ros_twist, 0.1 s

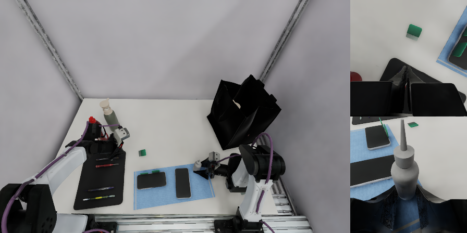R 261 -150 23, 25 96 -9, 97 -25 -1, 33. L 324 219 90, 40 -58 -71, -82 -57 0, 0. Camera -49 -19 842, 62 -3 -79, -2 -100 2

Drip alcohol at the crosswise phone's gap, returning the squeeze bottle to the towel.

right_twist: {linear: {x: 0.000, y: 0.000, z: 0.000}, angular: {x: 0.00, y: 0.00, z: 0.00}}
right_gripper: {position: 0.000}
left_twist: {linear: {x: 0.000, y: 0.000, z: 0.000}, angular: {x: 0.00, y: 0.00, z: 0.00}}
left_gripper: {position: 0.000}
